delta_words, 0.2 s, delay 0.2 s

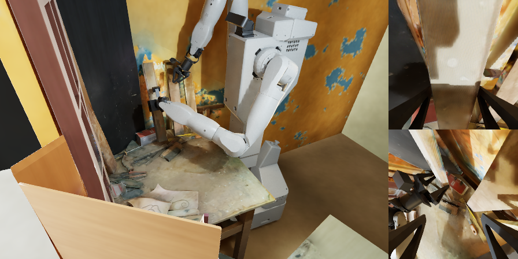R -110 569 1364, -56 80 -20, 26 40 88, 90. L -239 695 1292, -37 46 81, 91 1 42, 71. Camera 981, 0 56 83, 100 0 0

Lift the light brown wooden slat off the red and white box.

L left 3 up 4 near 84 ccw 13 close 7
